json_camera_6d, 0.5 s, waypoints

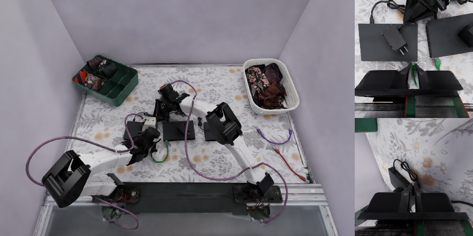R -128 10 1091, -68 27 69, 74 23 63, 3. L -125 121 1010, 9 -23 97, 100 6 -8, 12. Camera 950, -2 -52 -85
{"right": {"position": [-0.128, 0.010, 1.091], "rotation": [-0.008, -0.936, 0.353, 0.737, 0.233, 0.635], "gripper": 0.003}, "left": {"position": [-0.125, 0.121, 1.010], "rotation": [0.044, -0.971, -0.233, 0.995, 0.063, -0.076], "gripper": 0.012}}

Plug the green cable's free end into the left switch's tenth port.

{"right": {"position": [-0.099, -0.019, 1.056], "rotation": [-0.016, -0.930, 0.367, 0.731, 0.240, 0.639], "gripper": 0.030}, "left": {"position": [-0.127, 0.126, 0.991], "rotation": [0.043, -0.972, -0.232, 0.996, 0.061, -0.071], "gripper": 0.030}}
